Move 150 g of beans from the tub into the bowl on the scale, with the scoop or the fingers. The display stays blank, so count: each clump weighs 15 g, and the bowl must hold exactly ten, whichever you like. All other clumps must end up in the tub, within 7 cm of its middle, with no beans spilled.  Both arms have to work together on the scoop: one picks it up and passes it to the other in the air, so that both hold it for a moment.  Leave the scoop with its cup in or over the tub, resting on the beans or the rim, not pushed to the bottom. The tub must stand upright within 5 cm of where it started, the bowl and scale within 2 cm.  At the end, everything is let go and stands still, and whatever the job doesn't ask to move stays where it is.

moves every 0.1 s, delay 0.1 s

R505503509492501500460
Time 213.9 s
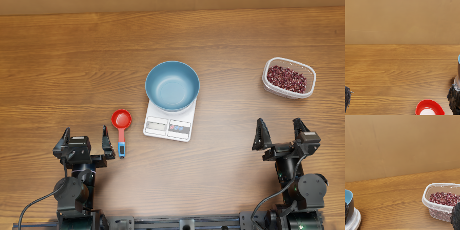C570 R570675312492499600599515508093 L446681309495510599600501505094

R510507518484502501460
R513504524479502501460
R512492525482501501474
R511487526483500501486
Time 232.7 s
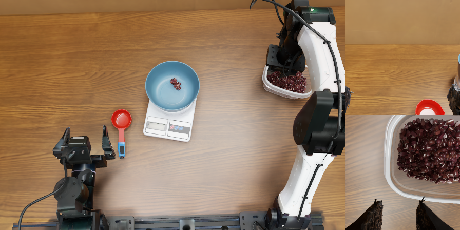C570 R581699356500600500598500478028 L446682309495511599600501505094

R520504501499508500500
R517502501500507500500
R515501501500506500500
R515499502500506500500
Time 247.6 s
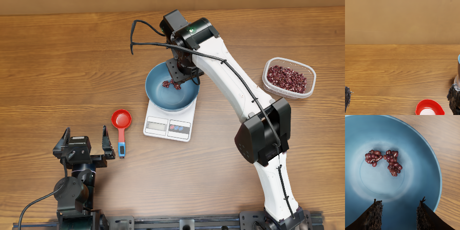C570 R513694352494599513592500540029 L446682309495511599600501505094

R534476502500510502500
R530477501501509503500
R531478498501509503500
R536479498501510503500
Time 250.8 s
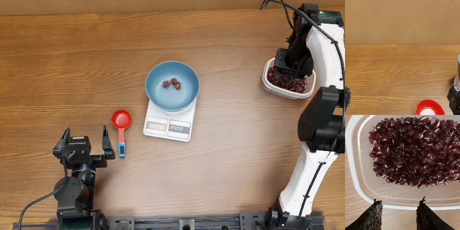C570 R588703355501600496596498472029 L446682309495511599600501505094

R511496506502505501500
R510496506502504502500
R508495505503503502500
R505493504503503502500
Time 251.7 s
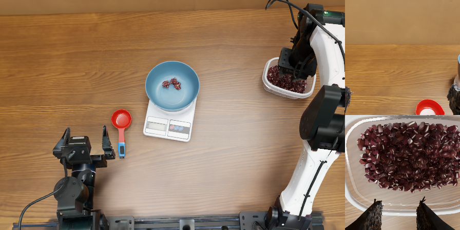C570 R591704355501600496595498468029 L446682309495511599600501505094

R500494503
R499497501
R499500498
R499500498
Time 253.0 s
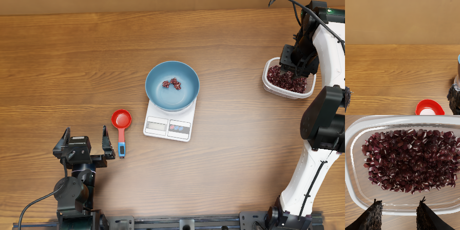C570 R592703357500600499594500467029 L446682309495511599600501505094

R497537493491500503500
R497541493492500503500
R497538494495500502500
R498532495497500501500
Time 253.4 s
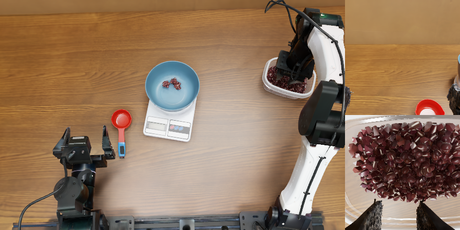C570 R591711356497600492594500467029 L446682309495511599600501505094

R499527494
R501527497499500500500
R503528499500500500500
R506528500500500499500
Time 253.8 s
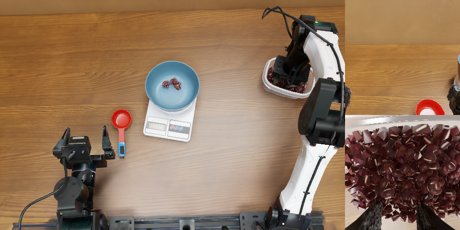C570 R591718356497600494594500467029 L446682309495511599600501505094

R508528498500500499500
R510526497500500499500
R510525495
R510523495498499499500
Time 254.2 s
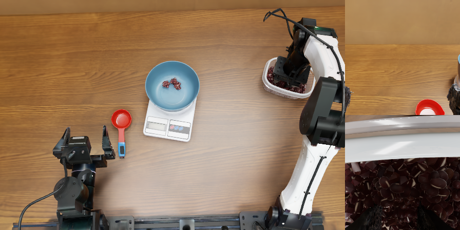C570 R593722359498600499594501465029 L446682309495511599600501505094

R511522496499498498500
R511520497500498498500
R510517497500498498500
R511514498500498498500
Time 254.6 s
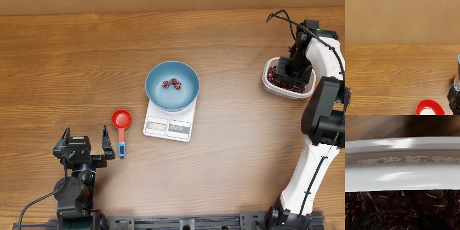C570 R595723360498600502594502465029 L446682309495511599600501505094

R511511499500498497500
R511509500501499497500
R512507502502499496500
R511507501502499496500
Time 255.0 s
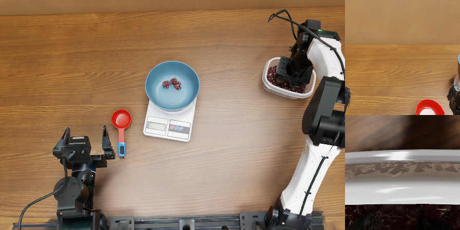C570 R596724360498600503594503466029 L446682309495511599600501505094

R511507501501499496500
R511507500501499496500
R511507500501499496500
R510507500501499496494
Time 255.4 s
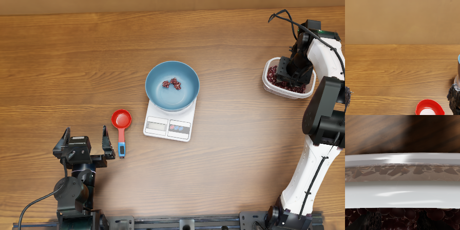C570 R596724361498600504594503466029 L446682309495511599600501505094

R510507500501500496494
R510507500501500496488
R510507499501500496488
R510506499500500496489
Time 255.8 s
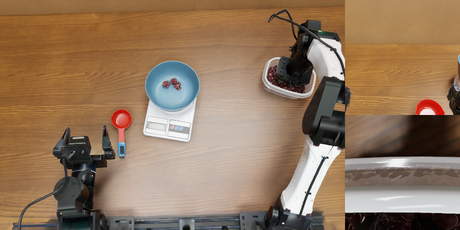C570 R596724361498600505594504466018 L446682309495511599600501505094

R510506498500500496490
R510506498499500496494
R510505498499500496494
R509501498500500496494
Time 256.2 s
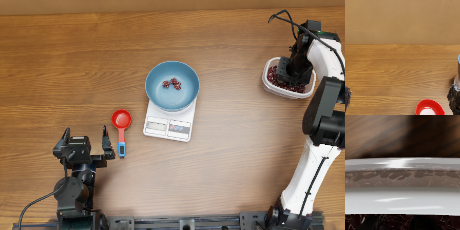C570 R596724361498600505594504466017 L446682309495511599600501505094

R508498497500500496504
R508486497499500496500
R508475497500500496500
R508458498501500496500
R507443500502500496500
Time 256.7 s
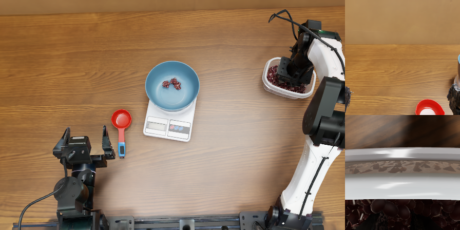C570 R596723359498600502594502466017 L446682309495511599600501505094

R506431504505500496500
R505425506508499496500
R503431505508499496500
R502439503507499497500
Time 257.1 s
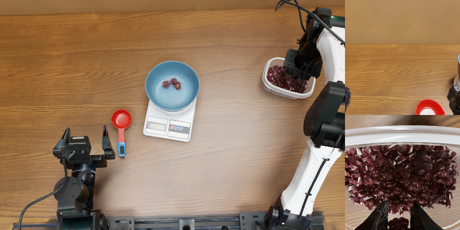C570 R597708358499600500594501465017 L446682309495511599600501505094

R502458503506499497500
R502472503506499498500
R502480501504499498500
R501481500504499498500
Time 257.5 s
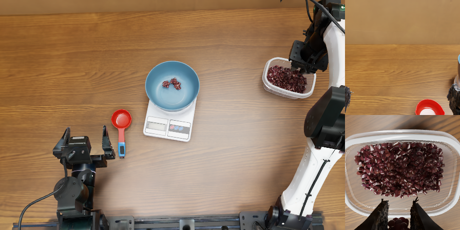C570 R597700359500600502594501465017 L446682309495511599600501505094

R501481500504499498500
R501481501504499498500
R501482501504499498500
R501486501503499498500
R500493500
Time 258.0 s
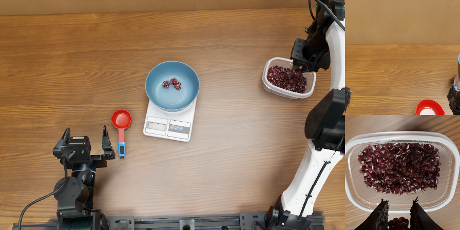C570 R598696359501600505594501466017 L446682309495511599600501505094

hold
R499502500
R499502500
R499502500
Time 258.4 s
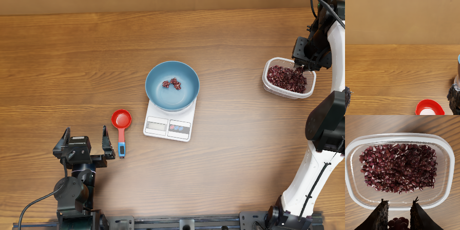C570 R598694359502600506594500466017 L446682309495511599600501505094

R499502500
R499502500
R499503500
R499503500
R499502500
R500503500
R488501499500497500490
R476499497501494501490
R466498494501492501490
R461494495502490501490
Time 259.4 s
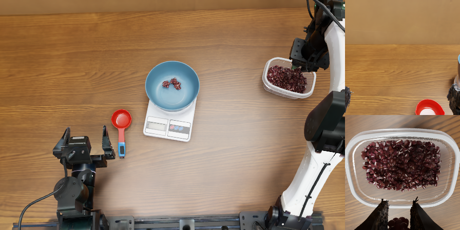C570 R595695358502600505595500469017 L446682309495511599600501505094

R461492496503490501490
R462493495503490501490
R462496494502491501490
R462497494501491501490
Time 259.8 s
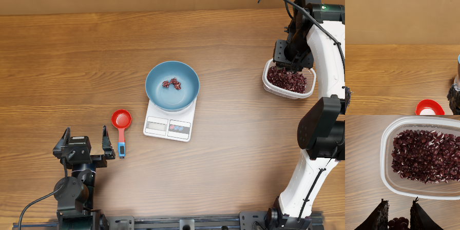C570 R582693357501600507598500480017 L446682309495511599600501505094

R462497495502491501490
R462497495502491501490
R460496493502491502490
R457496493502490502490
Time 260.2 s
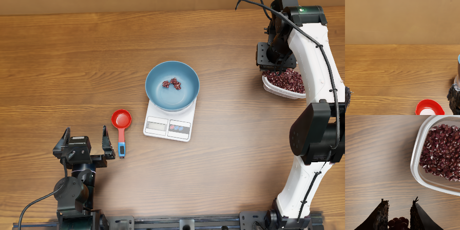C570 R570692356500600509600500491017 L446682309495511599600501505094

R455497493502490502490
R465498494502492502490
R466499493502493502490
R463499493502492502490
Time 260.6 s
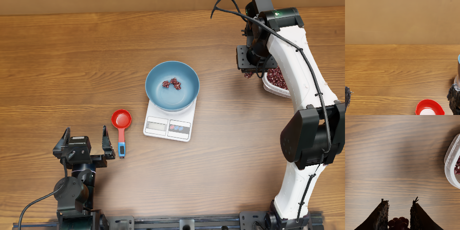C570 R557691354499599511600501504017 L446682309495511599600501505094

R458499493502491502490
R464499493501493501490
R465499494501493501490
R463499496502493501490
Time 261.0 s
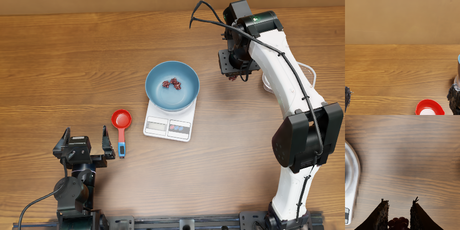C570 R545691352497599512599501515017 L446682309495511599600501505094

R458498497503491502490
R465500499502493501490
R465502500502493501490
R462505501501493501490
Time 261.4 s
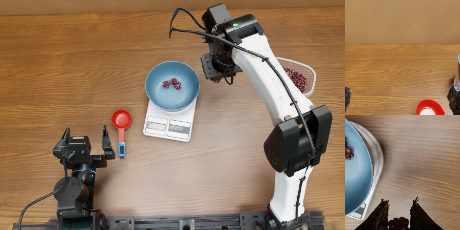C570 R533688350495599514597501525017 L446682309495511599600501505094

R457510499500491500490
R465513498499493499490
R466514497498493499490
R465512498499492499490
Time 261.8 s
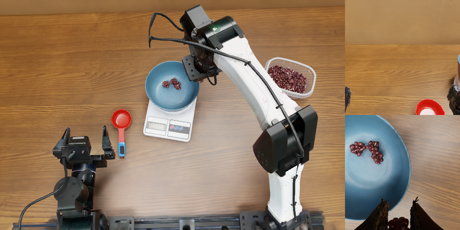C570 R520687349492598517593502535017 L446682309495511599600501505094

R459512498499491499490
R466513496498492498490
R469517496499493499490
R471520498500493499490
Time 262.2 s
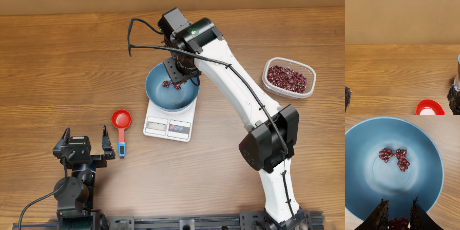C570 R508687348490598518590502544017 L446682309495511599600501505094

R473528499500493498490
R472536500499493498490
R481544499498495497490
R490550499497498497490
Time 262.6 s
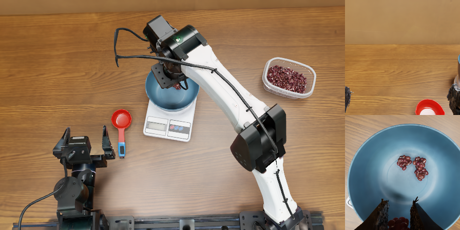C570 R499691348487597519586501550017 L446682309495511599600501505094

R498554497496499496490
R502555495495500496490
R502550494495500496490
R502544494495500497490
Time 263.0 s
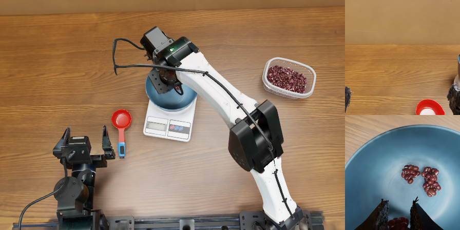C570 R497701349487597520586501551017 L446682309495511599600501505094

R502534494496500497490
R502528494496500497490
R502524494496500497514
R501521495496500497512
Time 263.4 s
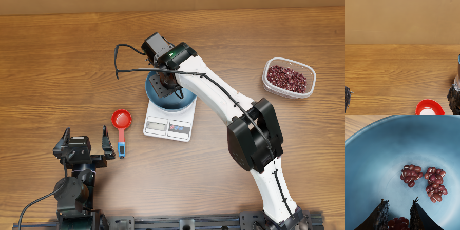C570 R498707348488597519586501551017 L446682309495511599600501505094

R501521495496500497508
R501521495496500497500
R501519495497500498500
R501513496
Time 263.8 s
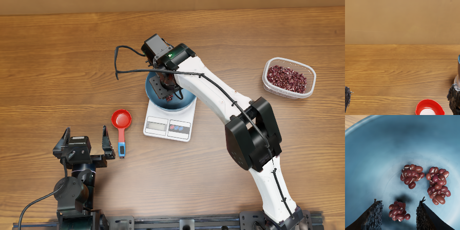C570 R498710348489598517586500552028 L446682309495511599600501505094

R500494498
R499477500
R498464502
R495456506503500502500
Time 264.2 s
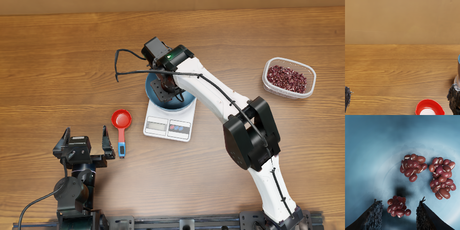C570 R499710346492599514586500552028 L446682309495511599600501505094

R495455507504500503500
R496458506504500504500
R501461505505502504500
R506461505505503505500
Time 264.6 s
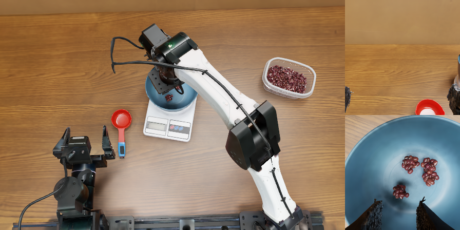C570 R498698347490598516586500552028 L446682309495511599600501505094

R517464505503506504500
R524460506503509504500
R533461509502511504500
R537462511502512504500
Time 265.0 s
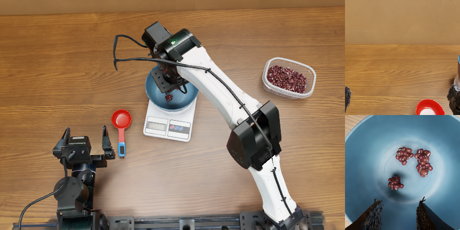C570 R503696346493599513587500549028 L446682309495511599600501505094

R537466510502512504500
R536470508501512503500
R537473504501511503500
R537476503501511504500
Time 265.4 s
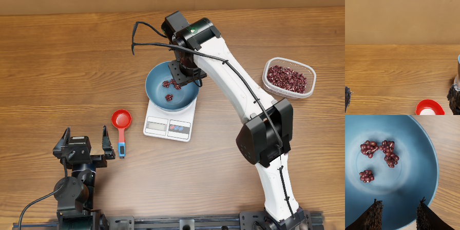C570 R514694349496599511592499538028 L446682309494511599600501505094

R541478503501512504500
R544479503501513504500
R546481504502514504500
R533481503503510504500
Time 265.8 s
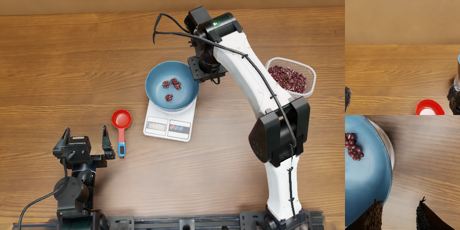C570 R529694350499600507596499527028 L446682309495511599600501505094

R529480502503509504500
R528481502503509504500
R533482503503510504500
R536483504503511504500
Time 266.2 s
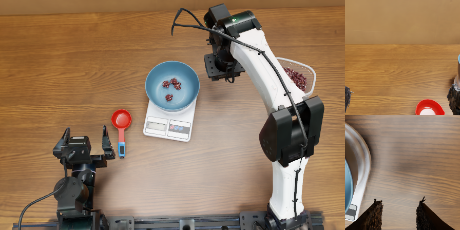C570 R538694351500600505598499519028 L446682309495511599600501505094

R536484504503511504500
R534484503503511504500
R534485503503511504500
R534486503503511504500
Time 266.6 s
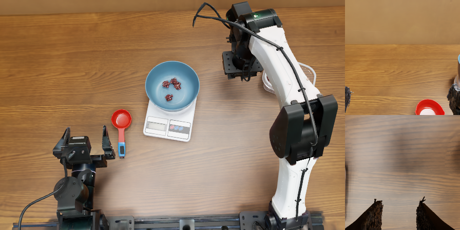C570 R551696352502600502600498507028 L446682309494511599600501505094

R534486504503510504500
R534487504503510504500
R533490504503510504500
R533493503503510503500
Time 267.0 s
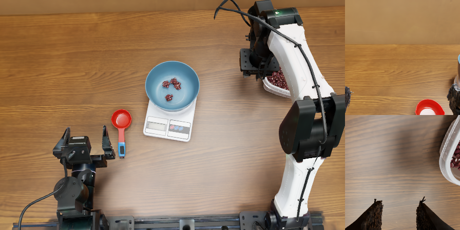C570 R563697353501600501600499495028 L446682309494511599600501505094

R533496503502510503500
R533498502501510503500
R533501503501510502500
R533505504500510502500
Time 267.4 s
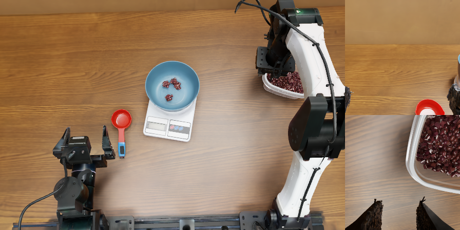C570 R574697354501600501599499485028 L446682309495511599600501505094

R521505503500507502500
R520506504500506502500
R519503505501506502500
R521503505501507502500
